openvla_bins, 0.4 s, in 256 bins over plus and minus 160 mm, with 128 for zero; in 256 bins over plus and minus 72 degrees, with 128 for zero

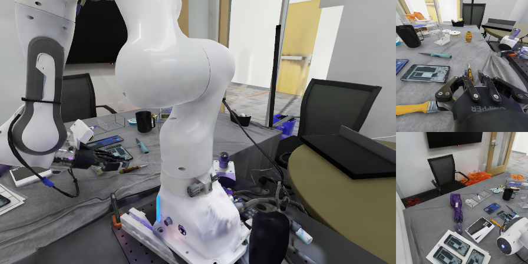R -269 109 733, 68 22 70, 63 30 -72, 37. Camera 433, 0 -92 -38

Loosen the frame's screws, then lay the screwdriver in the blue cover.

128 128 128 128 128 128 104
